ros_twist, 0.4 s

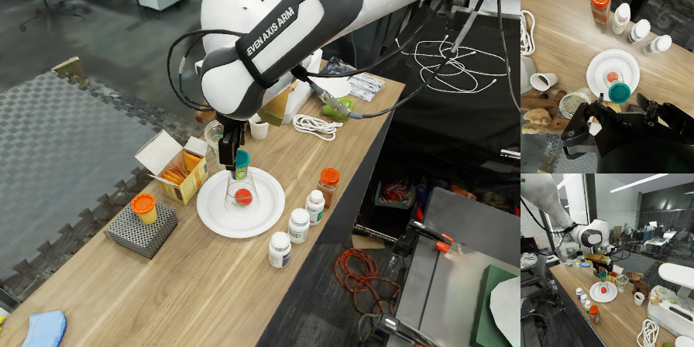R 616 3 174, 1 1 -100, -35 94 1, 72. Camera 295 430 723, 34 -56 -75, -86 -52 0

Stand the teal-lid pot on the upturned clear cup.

twist: {linear: {x: -0.065, y: -0.001, z: 0.115}, angular: {x: -0.01, y: 0.00, z: -0.01}}
gripper: {position: 0.083}
